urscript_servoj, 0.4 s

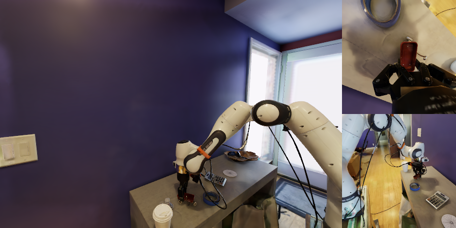R joints 4 37 10 -106 -10 142 -3, 622 147 33, -1 0 -100, -39 92 0, 52. Camera 135 740 636, 70 -71 -13, -71 -70 -1
servoj([0.0646, 0.6494, 0.1692, -1.8426, -0.1829, 2.4857, -0.0442])
rq_move(104)

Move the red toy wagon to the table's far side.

servoj([0.0625, 0.6386, 0.1702, -1.8525, -0.1814, 2.4847, -0.0450])
rq_move(222)
